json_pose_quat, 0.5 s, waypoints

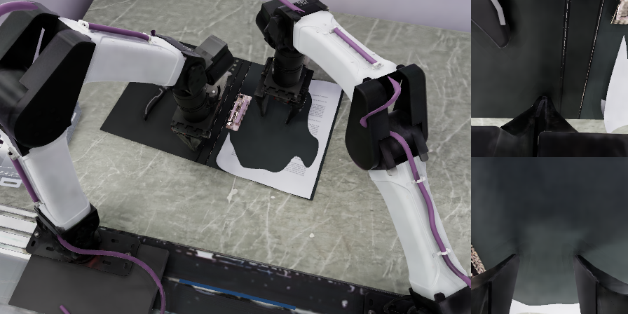R 378 12 19, 6 1 -100, -13 -99 -2, 54. L 263 167 16, 14 -2 -99, -13 -99 0, 0. Camera -111 -5 712, 46 10 -88, 22 -97 0
{"right": {"position": [0.378, 0.012, 0.019], "rotation": [0.007, -0.997, 0.064, -0.029], "gripper": 0.054}, "left": {"position": [0.263, 0.167, 0.016], "rotation": [0.007, 0.995, -0.064, 0.073], "gripper": 0.000}}

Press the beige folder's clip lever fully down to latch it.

{"right": {"position": [0.369, 0.008, 0.027], "rotation": [-0.002, -0.998, 0.064, -0.012]}, "left": {"position": [0.263, 0.165, 0.010], "rotation": [0.003, 0.995, -0.064, 0.078]}}
